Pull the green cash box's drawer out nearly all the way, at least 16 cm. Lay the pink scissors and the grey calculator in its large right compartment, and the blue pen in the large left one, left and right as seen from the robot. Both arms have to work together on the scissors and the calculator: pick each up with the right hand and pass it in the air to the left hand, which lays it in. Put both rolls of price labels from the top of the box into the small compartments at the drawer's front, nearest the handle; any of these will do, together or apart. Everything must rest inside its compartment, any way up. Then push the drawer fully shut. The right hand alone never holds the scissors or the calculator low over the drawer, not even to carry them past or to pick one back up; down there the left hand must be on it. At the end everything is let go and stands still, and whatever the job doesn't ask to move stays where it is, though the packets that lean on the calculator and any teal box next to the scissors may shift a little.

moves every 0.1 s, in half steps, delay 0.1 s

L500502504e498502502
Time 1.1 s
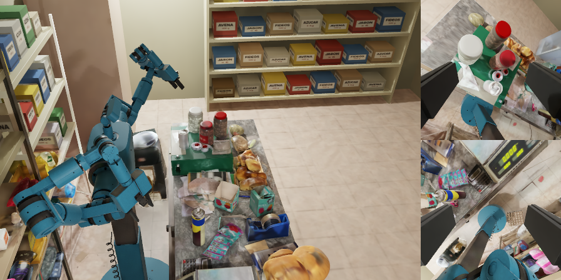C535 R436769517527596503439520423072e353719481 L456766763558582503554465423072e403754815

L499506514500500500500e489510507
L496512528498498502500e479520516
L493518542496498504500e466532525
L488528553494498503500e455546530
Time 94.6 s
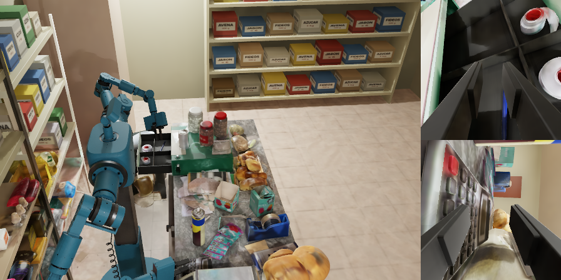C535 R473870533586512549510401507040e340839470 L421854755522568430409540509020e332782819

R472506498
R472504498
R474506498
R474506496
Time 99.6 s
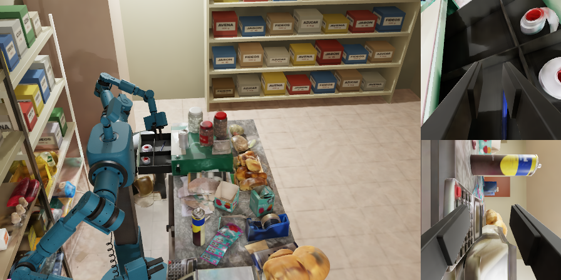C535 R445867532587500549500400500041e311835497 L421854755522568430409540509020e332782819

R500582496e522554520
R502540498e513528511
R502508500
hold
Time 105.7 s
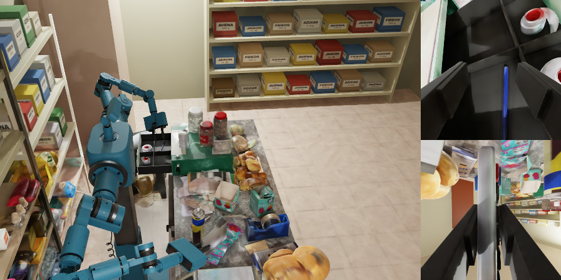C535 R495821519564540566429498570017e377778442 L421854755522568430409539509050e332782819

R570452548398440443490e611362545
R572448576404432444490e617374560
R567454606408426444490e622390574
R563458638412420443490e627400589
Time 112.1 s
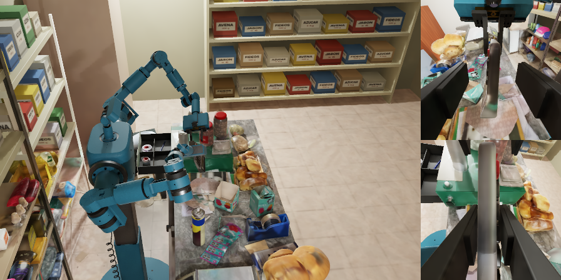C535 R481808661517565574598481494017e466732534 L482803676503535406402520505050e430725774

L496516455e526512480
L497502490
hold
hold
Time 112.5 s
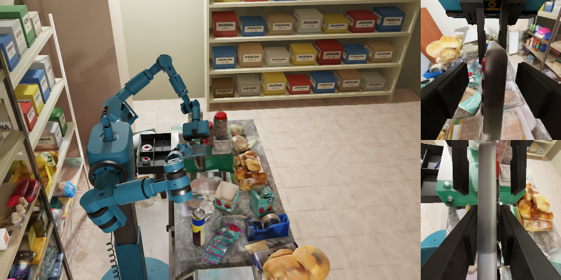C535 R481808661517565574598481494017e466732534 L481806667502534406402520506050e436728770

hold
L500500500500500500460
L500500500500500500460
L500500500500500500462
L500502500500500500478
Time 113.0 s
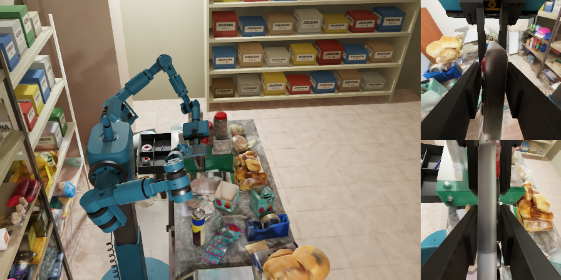C535 R481808661517565574598481494017e466732534 L481806667502534406402520505020e436728770

L500500500500500500483
L500500500500500500483
L500500500500500500483
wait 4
R500500500500500500536
R500500500500500500536
R500500500500500500527
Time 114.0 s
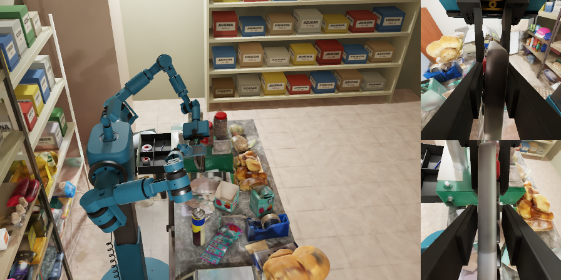C535 R481808661517565574598481494032e466732534 L481806667502534406402520505018e436728770

R500500500500500500511
hold
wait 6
L499496510e493498507
L497482542501500492490e471490530
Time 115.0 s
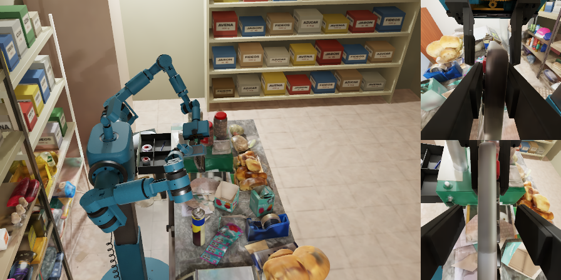C535 R481808661517565574598481494052e466732534 L481806667502534406402520505018e436728770

L491464582501500482490e441482559
L480450615500500476490e409480585
L462444637500500470490e381486602
L442446648499500468490e358500611
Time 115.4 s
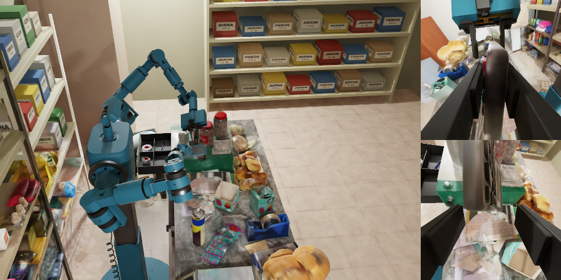C535 R481808661517565574598481494052e466732534 L477798686506534406406533507018e421725784

L419450650495502467490e338522617
L400464638493504467490e330550614
L386482621491506467490e329576604
L378500596489510467490e340600591
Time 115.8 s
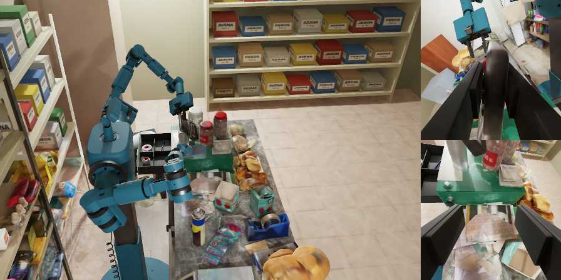C535 R481808661517565574598481494052e466732534 L458790716510530405417555508018e388732807

L380514570489512469490e359618575
L392526545488514471490e387624555
L404532526486516473490e410626543
L423532512488514477490e435614529
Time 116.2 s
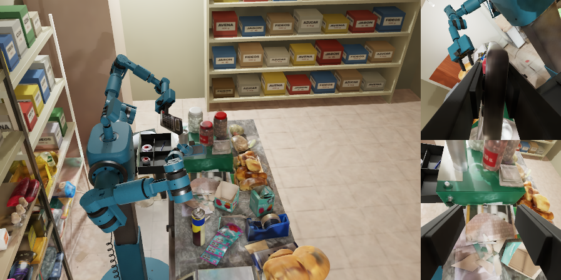C535 R481808661517565574598481494052e466732534 L433795730505520402432573511018e361754822

L446524501491510483490e458586517
L470514500495506490490e479550508
L490504499e494520503
hold
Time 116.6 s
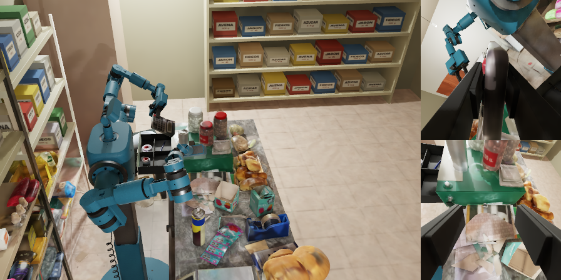C535 R481808661517565574598481494052e466732534 L423799731501515401441580512018e352770825

hold
hold
hold
L496512500e500506502
L486542499504502498490e492534505
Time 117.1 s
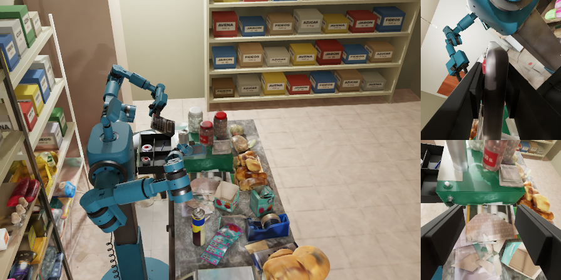C535 R481808661517565574598481494052e466732534 L422800731500514401441580512018e352772826

L474578496507504493490e483572509
L467604491505502490490e474600504
L463614483505502488490e466614497
L464614477505502488490e463614489
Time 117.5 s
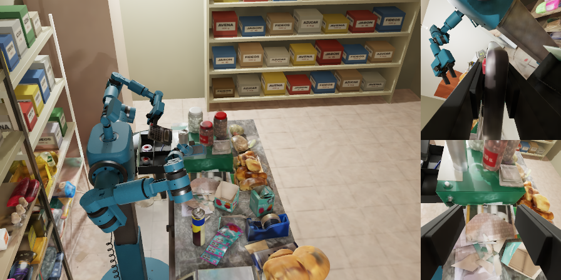C535 R481808661517565574598481494052e466732534 L416818729499519402447583517018e348787826

L470602473505500486490e463604481
L478580474503498488490e468582479
L485548483e479550484
L495516494e493518493
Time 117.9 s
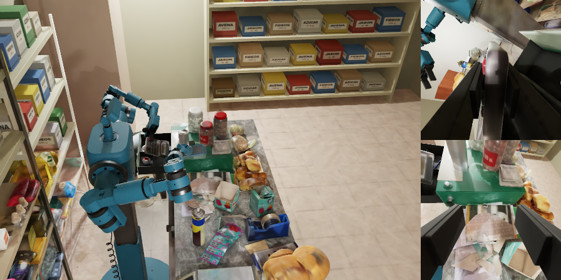C535 R481808661517565574598481494052e466732534 L410838724500523403454586520018e341806823

hold
hold
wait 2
L502524500e502512498
L502570496e505542490
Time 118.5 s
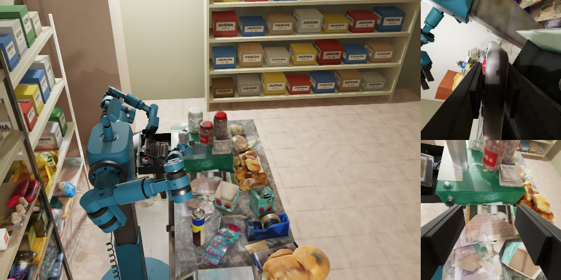C535 R481808661517565574598481494052e466732534 L410839724500523403454586520018e340808823

L502578494e507550489
L502538496e503528492
L500506498
hold
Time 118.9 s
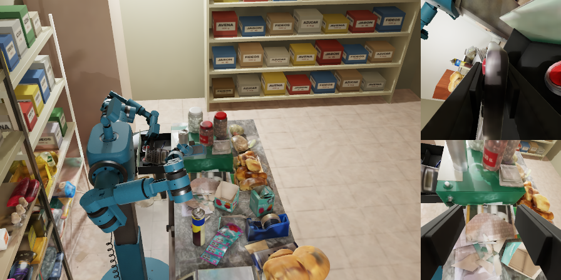C535 R481808661517565574598481494052e466732534 L410851723500523403454586520018e342815821

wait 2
L508504501502500496490e506504500
L526512502507502491490e522518502
L550518504511504483490e542532501
L566520505512504479490e554536502
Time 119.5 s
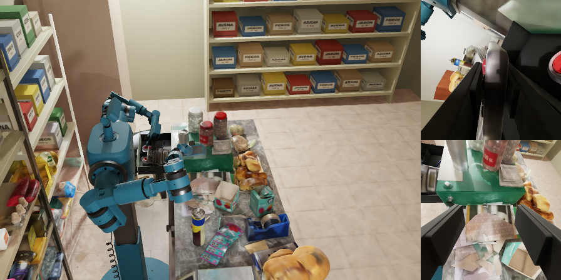C535 R481808661517565574598481494052e466732534 L413852723501525403457587522018e343817821

L564516505512504479490e552530500
L544508504509502487490e536518501
L518500501502500494490e514506501
L504498500
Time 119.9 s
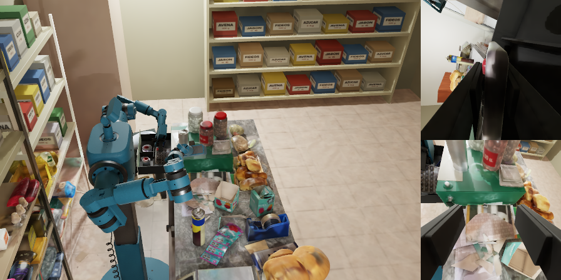C535 R481808661517565574598481494052e466732534 L424855724502533406469590531018e353822821

hold
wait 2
L500512500505502490490e496500500
L502536500515504469490e484502497
L502550500520504455490e474500494
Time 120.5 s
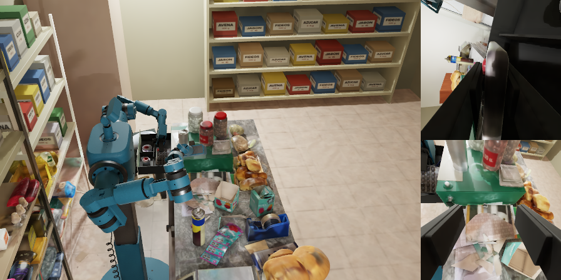C535 R481808661517565574598481494052e466732534 L425857724504536407477591534018e352823821

L500538500515504465490e476500496
L498516500505502486490e490500497
hold
hold
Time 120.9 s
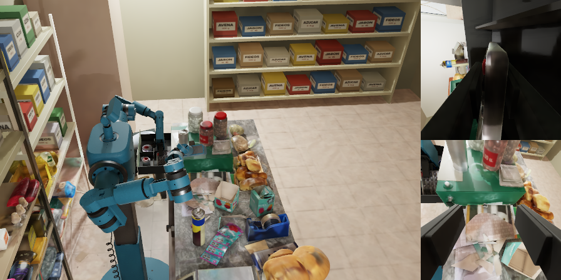C535 R481808661517565574598481494052e466732534 L425864724509542410495591542018e349823821

hold
hold
L499500508512500501527
L499502514522500502527
L499502518526500502519
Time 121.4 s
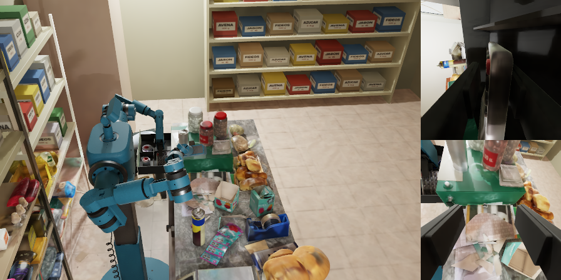C535 R481808661517565574598481494052e466732534 L425864725509547412495588547033e350820822

L499502518526500502500
L500494518516500501500
L500490518
L499490518504500500500
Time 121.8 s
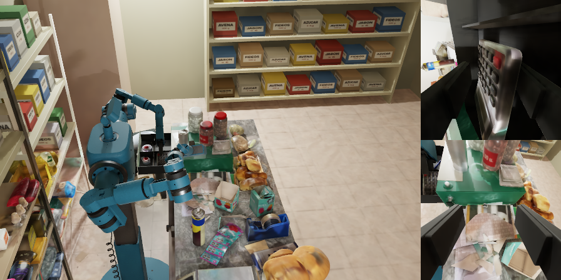C535 R481808661517565574598481494052e466732534 L425864729509559420493581559044e352811825

L499488518
L498486520
L498488520504500500500
L497482514
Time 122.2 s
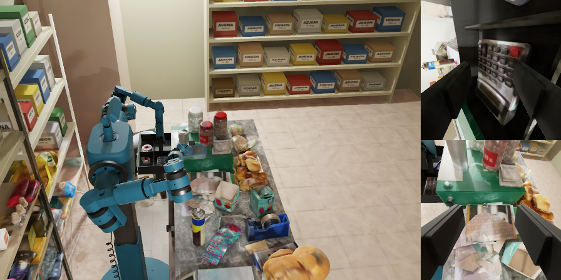C535 R481808661517565574598481494052e466732534 L425861733509561421493579560044e351807825

L496476506498500500500e490490501
L494474505e488492499
L496480504
L496480504
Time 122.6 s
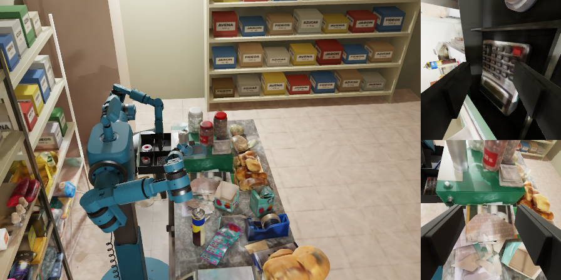C535 R481808661517565574598481494052e466732534 L424856734509561421494580560044e349804826

L494476503498500500500
L494474503
L496484504
L498488502498500500500
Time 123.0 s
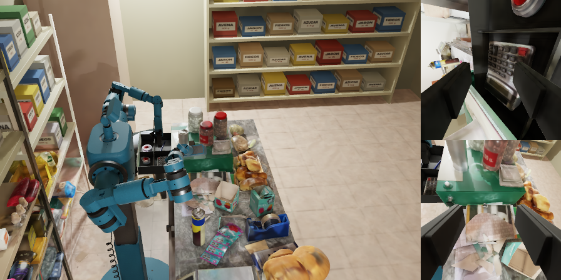C535 R481808661517565574598481494052e466732534 L423851735509560420493580559044e348800826

L498486502
L498492502
hold
hold
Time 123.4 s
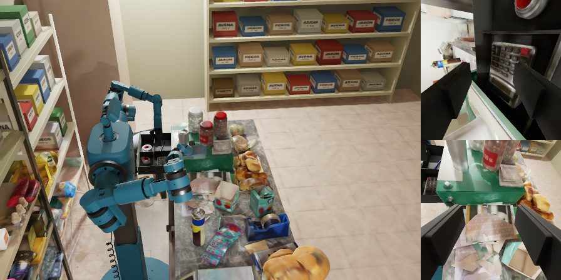C535 R481808661517565574598481494052e466732534 L423849735509559420493581559044e347799826

hold
R513516493498506502500e508510501
R543558467487522511500e516522503
R570614430474540524500e525536508
R573656392461552533500e531550513
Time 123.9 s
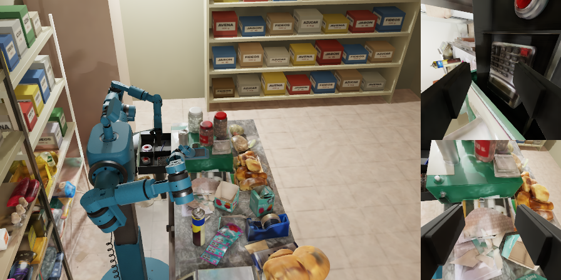C535 R487816656521570568598486484052e469735534 L422849735509559420493581559044e347799826

R554682358451558538500e535560515
R519684339447556540500e535564517
R484668334446552542500e531564515
R459634346451544538500e527558514
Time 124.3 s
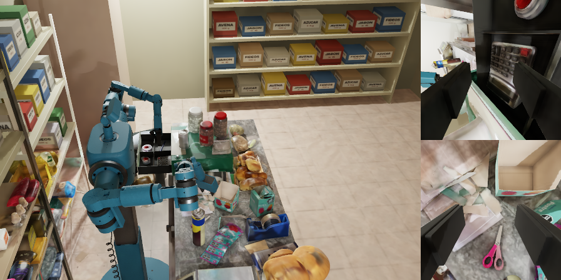C535 R496853624518595527584499446052e475747537 L422849735509559420493581559044e347799826

R453590384461530531500e519546512
R466552429476516520500e511530507
R486520475491506507500e504512504
R496504496
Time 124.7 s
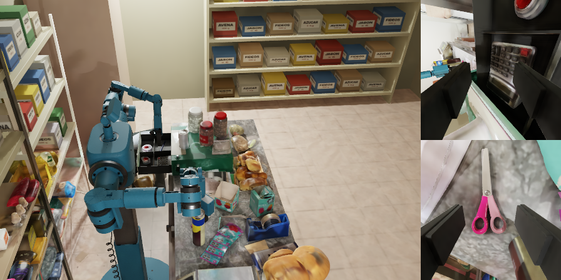C535 R488870603502600502572500431052e479755539 L422849735509559420493581559044e347799826

hold
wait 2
R498516500e503510506
R494548501e509528515
R492556501e511532517
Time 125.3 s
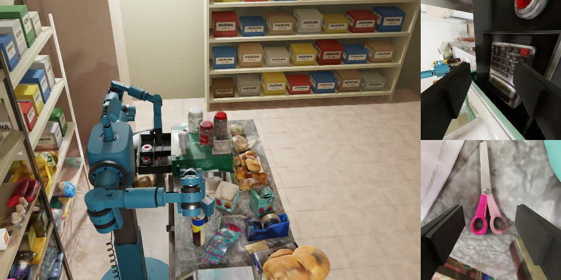C535 R488872603502600501572499430052e479756539 L422849735509559420493581559044e347799826

R494528500e505516508
R498506500
hold
hold
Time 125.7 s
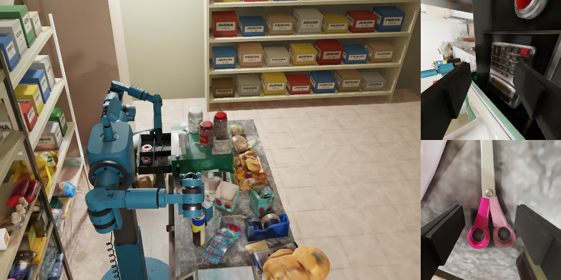C535 R487879603501600501572499430052e481760541 L422849735509559420493581559044e347799826

hold
R500502500
R500504500
R500504500
R502504502
R502506502
R502506500
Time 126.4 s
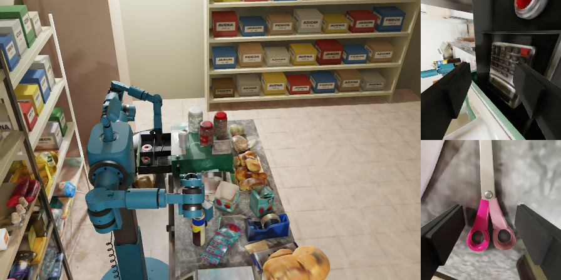C535 R487880603501600501572499430052e481760542 L422849735509559420493581559044e347799826

R500504500
R500504500
hold
hold
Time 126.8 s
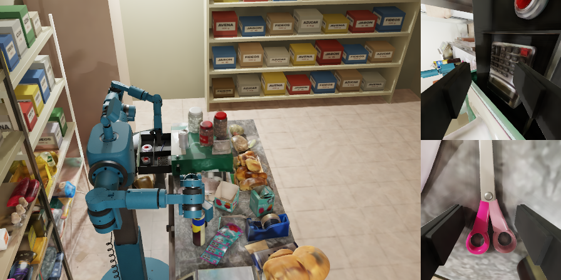C535 R487881603501600501572499430052e481761542 L422849735509559420493581559044e347799826

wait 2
R500500500500500500494
R500500502500500500494
R500500500500500500489
R500500500500500500489
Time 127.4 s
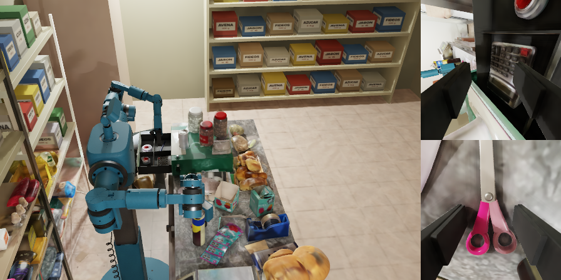C535 R487881603501600501572499430047e481761542 L422849735509559420493581559044e347799826

R500500500500500500489
R500500500500500500489
R500500500500500500489
R500500500500500500489
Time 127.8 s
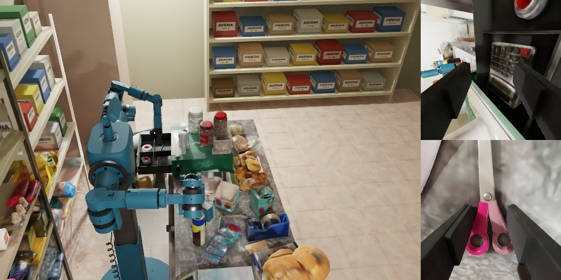C535 R487881603501600501572499430034e481761542 L422849735509559420493581559044e347799826

R500500500500500500494
R502500500500500500494
R500500500500500500494
R500500500500500500504
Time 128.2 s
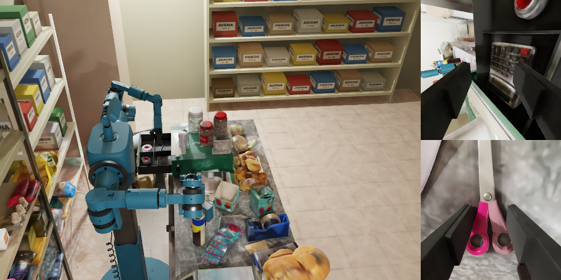C535 R487881603501600501572499430034e481761542 L422849735509559420493581559044e347799826

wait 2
R502466500e494478496
R502402500e480438480
R502388502e476432478
R502442502e487466489
R500488500
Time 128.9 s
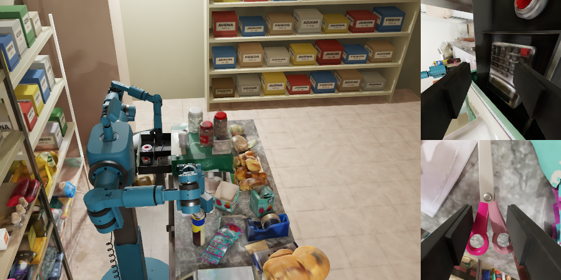C535 R487865604502600500572499431034e478752539 L422849735509559420493581559044e347799826

hold
hold
hold
R503496514504496498500e500498504
R506488553515488493500e497494510
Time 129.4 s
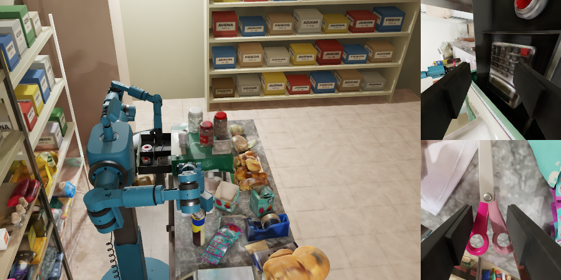C535 R487864604502600501572500431034e477751539 L422849735509559420493581559044e347799826

R504476599527478488500e496492520
R494458640537468485500e494486526
R476438667544460484500e491484531
R453418681550454482500e489482533
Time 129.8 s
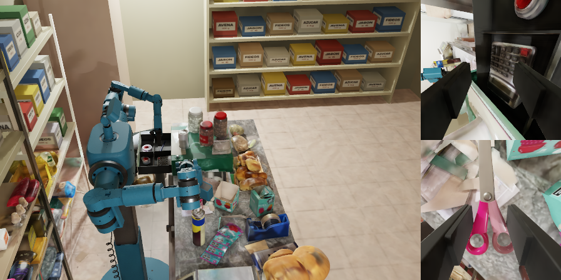C535 R487858627508597524584506446034e476749543 L422849735509559420493581559044e347799826

R431406675551452484500e487480533
R408398663549450486500e487480535
R396398638545452490500e487482533
R395410606537458491500e488486527
